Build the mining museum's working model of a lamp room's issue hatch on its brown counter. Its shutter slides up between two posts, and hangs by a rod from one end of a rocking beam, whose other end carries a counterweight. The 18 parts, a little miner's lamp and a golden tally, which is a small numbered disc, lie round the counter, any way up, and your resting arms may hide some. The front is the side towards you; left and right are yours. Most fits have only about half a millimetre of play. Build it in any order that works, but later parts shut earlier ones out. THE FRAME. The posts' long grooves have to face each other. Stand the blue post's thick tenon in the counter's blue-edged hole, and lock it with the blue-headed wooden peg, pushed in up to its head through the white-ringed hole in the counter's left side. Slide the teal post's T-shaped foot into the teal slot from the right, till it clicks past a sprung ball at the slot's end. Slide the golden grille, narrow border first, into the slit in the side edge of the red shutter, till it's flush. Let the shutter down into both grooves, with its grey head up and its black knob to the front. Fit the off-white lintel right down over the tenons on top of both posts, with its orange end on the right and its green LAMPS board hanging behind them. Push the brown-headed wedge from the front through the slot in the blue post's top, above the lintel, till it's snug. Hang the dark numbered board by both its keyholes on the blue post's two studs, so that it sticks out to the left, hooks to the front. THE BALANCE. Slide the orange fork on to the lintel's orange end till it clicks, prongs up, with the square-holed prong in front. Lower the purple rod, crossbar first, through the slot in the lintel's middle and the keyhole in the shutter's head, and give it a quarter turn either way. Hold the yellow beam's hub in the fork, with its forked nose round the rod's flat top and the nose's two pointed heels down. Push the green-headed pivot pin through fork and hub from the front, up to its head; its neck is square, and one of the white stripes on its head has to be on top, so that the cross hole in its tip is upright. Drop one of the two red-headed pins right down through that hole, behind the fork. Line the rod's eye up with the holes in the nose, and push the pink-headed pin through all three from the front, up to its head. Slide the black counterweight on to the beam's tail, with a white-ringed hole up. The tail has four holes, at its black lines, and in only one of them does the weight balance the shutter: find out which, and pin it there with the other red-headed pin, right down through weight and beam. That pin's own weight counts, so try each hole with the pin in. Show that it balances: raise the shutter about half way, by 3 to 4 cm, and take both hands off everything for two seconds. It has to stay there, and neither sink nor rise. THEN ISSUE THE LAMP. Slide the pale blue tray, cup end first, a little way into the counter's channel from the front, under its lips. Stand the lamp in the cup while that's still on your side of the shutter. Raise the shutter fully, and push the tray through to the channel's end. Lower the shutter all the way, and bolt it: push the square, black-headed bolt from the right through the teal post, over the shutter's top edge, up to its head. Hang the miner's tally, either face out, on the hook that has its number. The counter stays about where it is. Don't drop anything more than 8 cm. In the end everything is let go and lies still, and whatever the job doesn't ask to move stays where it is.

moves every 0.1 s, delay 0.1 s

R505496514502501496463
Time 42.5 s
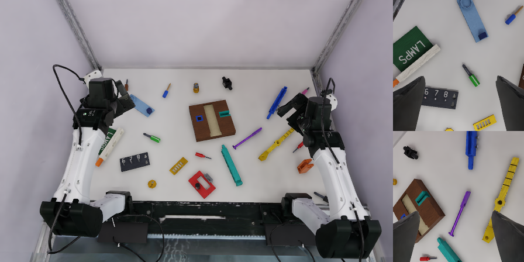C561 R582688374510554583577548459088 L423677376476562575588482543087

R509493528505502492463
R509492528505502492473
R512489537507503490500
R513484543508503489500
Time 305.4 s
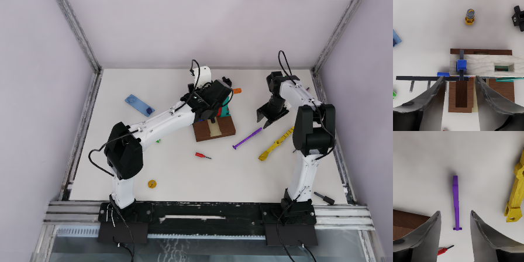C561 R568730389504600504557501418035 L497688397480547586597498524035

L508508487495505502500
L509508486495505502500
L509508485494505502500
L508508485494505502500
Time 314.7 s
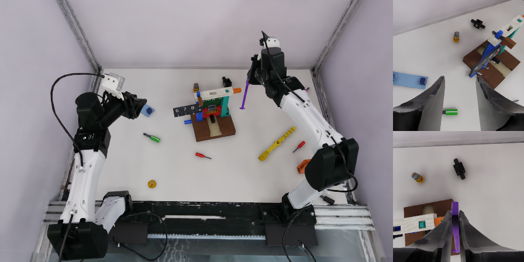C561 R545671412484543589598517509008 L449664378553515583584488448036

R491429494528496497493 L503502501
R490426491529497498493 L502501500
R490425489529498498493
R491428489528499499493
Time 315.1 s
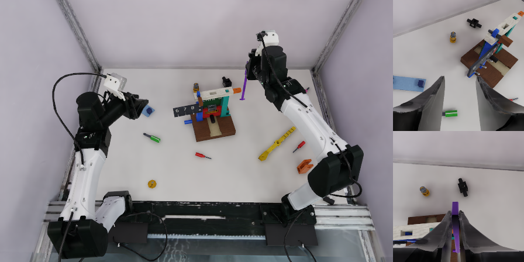C561 R541658411481527594598508518008 L450665378557514581582489444036

R486429486528500501493
R482430484529501502493
R483435484527502503493
R477450486522502504493
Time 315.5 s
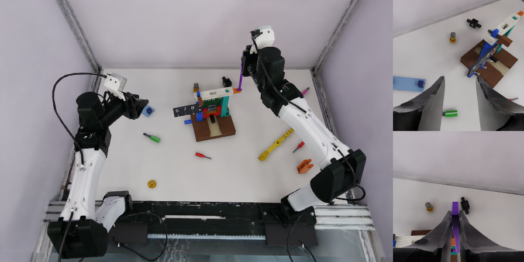C561 R535649409479513597598502521008 L450665378557514581582489444036

R474463489517502505493
R468476491513502505493
R474482494511501505493
R473493497508501504493
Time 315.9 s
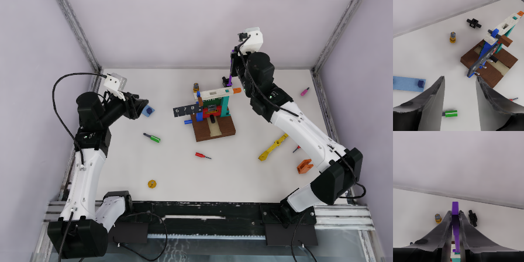C561 R523644405477502597597500523008 L450665378557514581582489444036

R477495497507501504493
R477494495507500505493
R477493494507499505493
R483490495507499505493
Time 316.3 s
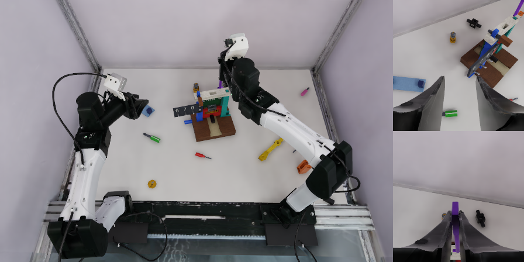C561 R516648405476502597597499524008 L450665378557514581582489444036

R490490497506500505493
R496492498506501504493
R498493497505501504493
R497494497505501504493
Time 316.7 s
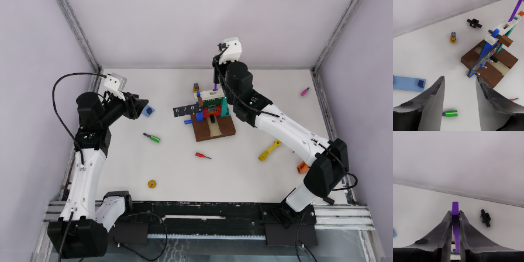C561 R513651405476502597597499524008 L450665378556514581583489445036

R497493497505500504493
R497493497505500504493
R497493497505500504493
R497491497505500504493
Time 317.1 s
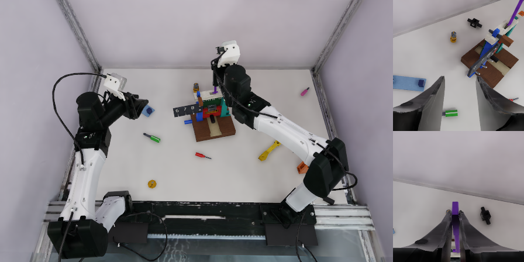C561 R512654404476503597597499524008 L450665378556515581583489445036

R497488497505500504493
R497486498506500504493
R498485498506500504493
R498485498506500504493
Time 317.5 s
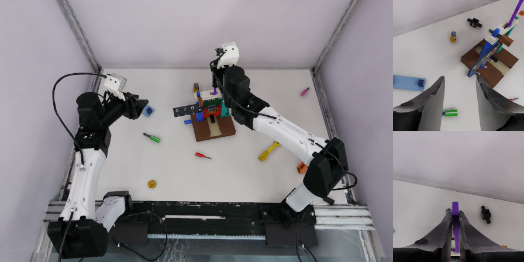C561 R512655404476503597597498524008 L450665378556515581583489445036

R498485497505500504493
R499486497505500504493
R500488498504500504493
R502491499503500503493
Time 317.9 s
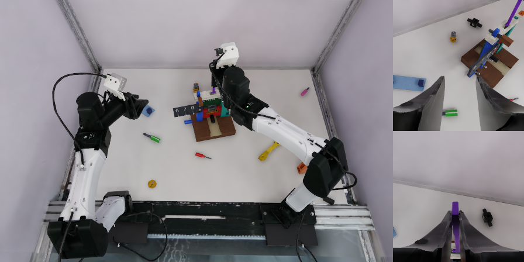C561 R511653404476500597597500524008 L450665378556515581583489445036

R502493499
R502494499
R502496499
R502496498
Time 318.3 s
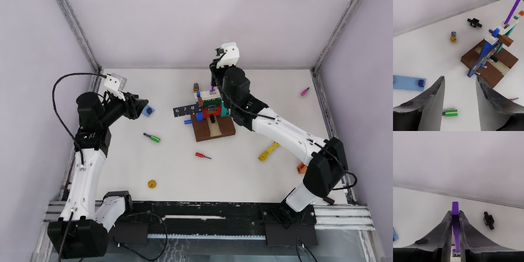C561 R511652404476498597597501524008 L450665378556515581583489445036

R502497498
R502497498
R502497498
R501497498
R500500499
hold
